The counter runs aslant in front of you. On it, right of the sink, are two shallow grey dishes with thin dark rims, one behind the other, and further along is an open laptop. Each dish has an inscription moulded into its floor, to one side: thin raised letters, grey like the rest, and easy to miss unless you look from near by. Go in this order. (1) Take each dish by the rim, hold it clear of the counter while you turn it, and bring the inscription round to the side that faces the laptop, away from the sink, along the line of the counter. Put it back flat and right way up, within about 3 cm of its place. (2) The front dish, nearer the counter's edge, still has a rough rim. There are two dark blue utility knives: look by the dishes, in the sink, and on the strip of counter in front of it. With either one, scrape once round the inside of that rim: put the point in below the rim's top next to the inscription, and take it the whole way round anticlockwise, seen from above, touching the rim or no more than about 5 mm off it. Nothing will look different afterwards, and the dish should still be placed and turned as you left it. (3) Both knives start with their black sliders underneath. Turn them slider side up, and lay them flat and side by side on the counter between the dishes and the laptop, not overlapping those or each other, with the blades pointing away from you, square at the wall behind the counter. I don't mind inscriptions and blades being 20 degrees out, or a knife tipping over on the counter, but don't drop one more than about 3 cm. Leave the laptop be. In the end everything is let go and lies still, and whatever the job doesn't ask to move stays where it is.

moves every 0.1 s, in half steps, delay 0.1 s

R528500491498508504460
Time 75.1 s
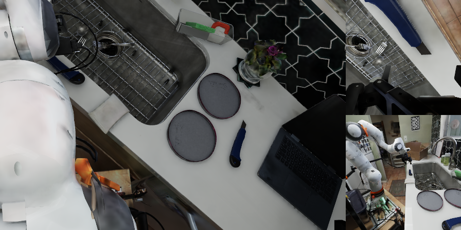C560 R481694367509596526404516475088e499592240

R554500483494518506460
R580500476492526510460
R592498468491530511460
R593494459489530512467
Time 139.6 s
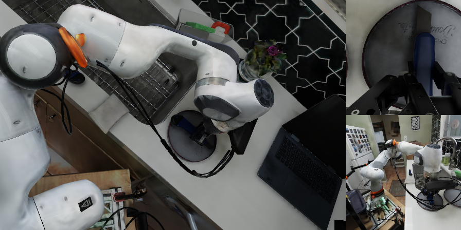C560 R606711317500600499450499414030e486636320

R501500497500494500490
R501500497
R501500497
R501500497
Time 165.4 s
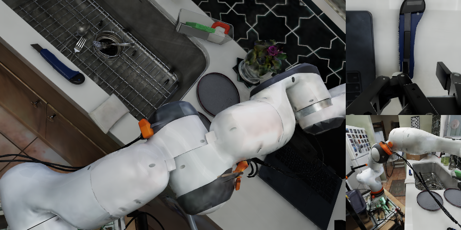C560 R665701315491599490419498559044e560626278

R508488494
R505488497
R505490497
R503494498
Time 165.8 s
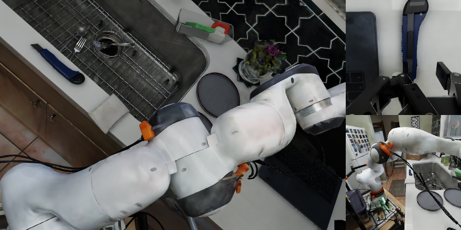C560 R665700315492599489419500559044e560626277

R503498498
hold
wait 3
R498492504510502493500
R494484506523502484500
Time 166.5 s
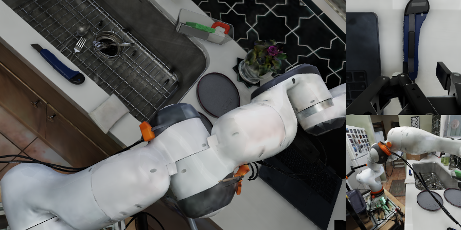C560 R666700315493599489420501559044e559624276

R465484512523508484512
R424486512518514491512
R390490516512520497509
R373496522507524500500
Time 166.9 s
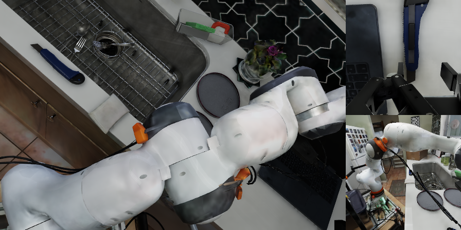C560 R664697317500600497423502563057e553617274

R369502523506526501500
R369504520506526501500
R374506517506526501500
R378504512504526499500
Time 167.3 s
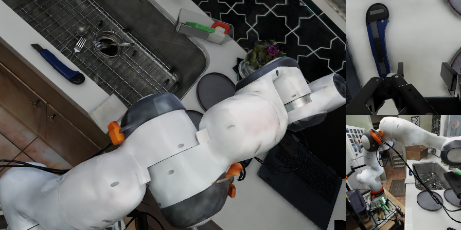C560 R648697323500600498431501572057e542608272

R380504511504526499500
R380502511504526499500
R382502511503526498500
R384502510503528498500
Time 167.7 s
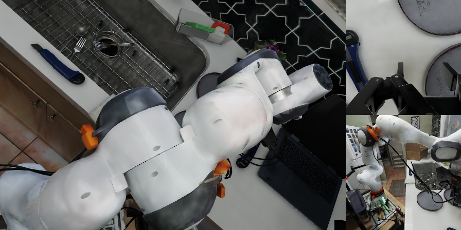C560 R634697327499600498440501580057e533602270

R386504509503528498500
R386504506503526498500
R386504506502526496500
R389504507501526497500
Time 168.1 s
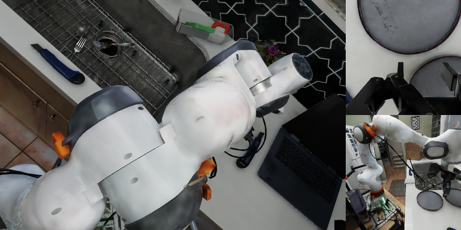C560 R619697331499600499451500587057e524598267

R389504507501526497500
R392504507502526496500
R394506506502526496500
R395506505502526496500
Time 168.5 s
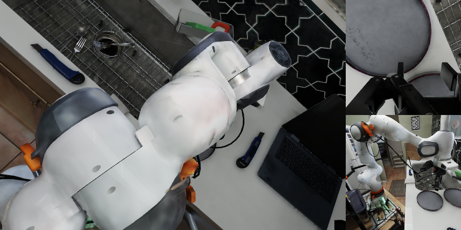C560 R604697336499600499462500593057e516595263

R395506505502526496500
R395506505502526496500
R395506505503526498500
R395506505503526498500
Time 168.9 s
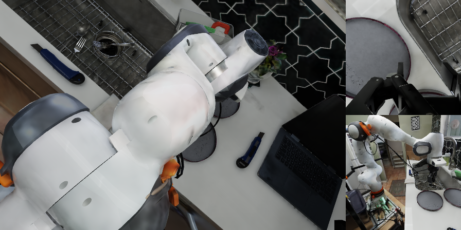C560 R589698339499600499474501597057e509593260

R396506507503528498500
R397506508503528498500
R397508511504528499500
R397508511504528499500
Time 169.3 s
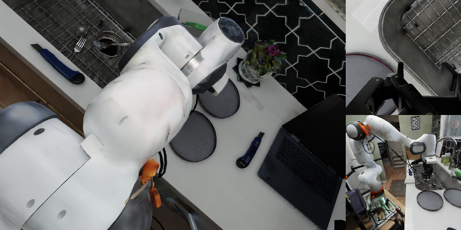C560 R575698343500600498486502599057e503592257

R395508512506528501500
R395508512506528501500
R395506512506528501500
R395506512507528503500
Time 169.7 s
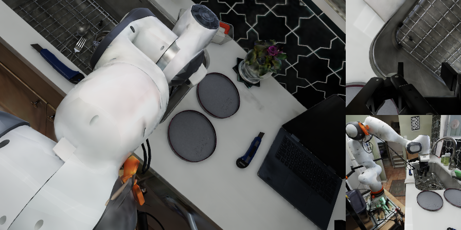C560 R561699346501600497498503600057e498592254

R396506514507528503500
R398506513507528503500
R399506514506528501500
R399508514506528501500
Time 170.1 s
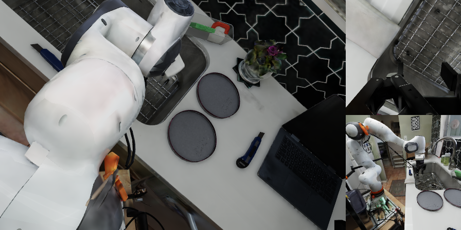C560 R546699350501600497511503599057e493592252

R399508514506528501500
R401508513507528503500
R401506513507530503500
R402506512507530503500
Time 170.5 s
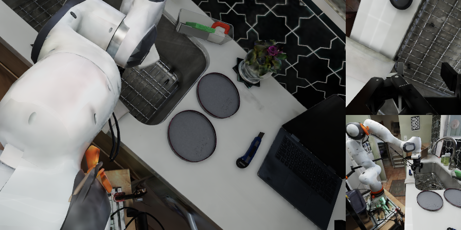C560 R532700354501600497523502597057e490592251

R403506514507530503500
R403506514505528504500
R403508514505528504500
R405506516505528504500
